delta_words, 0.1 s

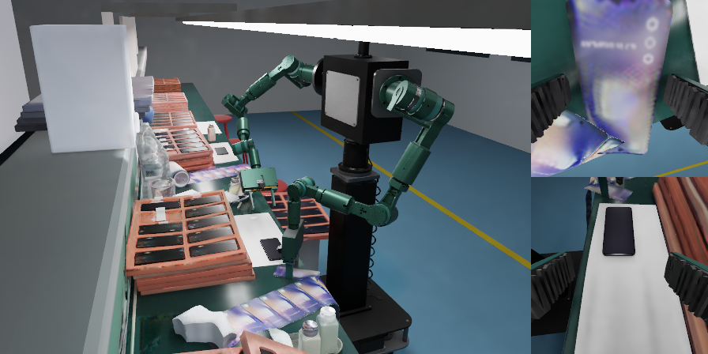R -8 718 1628, 18 67 -72, -97 0 -24, 80. L 94 823 1310, -1 100 0, 28 0 96, 80. Camera 841, 0 34 94, 100 0 0

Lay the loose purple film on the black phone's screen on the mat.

R right 2 down 1 near 1 tipaway 0 L right 0 tipaway 0 close 5
